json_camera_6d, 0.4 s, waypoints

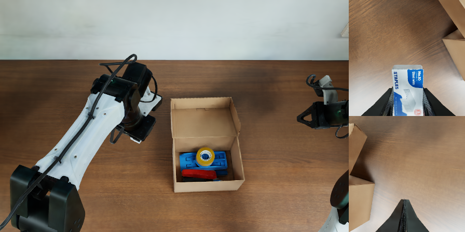R 365 8 831, -49 12 86, 87 4 49, 1. L -98 44 796, 7 38 92, 87 43 -24, 29. Camera 868, 2 -49 -87
{"right": {"position": [0.365, 0.008, 0.831], "rotation": [-0.025, -0.992, 0.123, 0.871, 0.038, 0.490], "gripper": 0.001}, "left": {"position": [-0.098, 0.044, 0.796], "rotation": [0.487, -0.822, 0.297, 0.871, 0.429, -0.241], "gripper": 0.029}}

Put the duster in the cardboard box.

{"right": {"position": [0.365, 0.008, 0.831], "rotation": [-0.026, -0.992, 0.122, 0.871, 0.037, 0.490], "gripper": 0.001}, "left": {"position": [0.004, 0.037, 0.747], "rotation": [0.856, -0.515, 0.045, 0.491, 0.783, -0.381], "gripper": 0.000}}
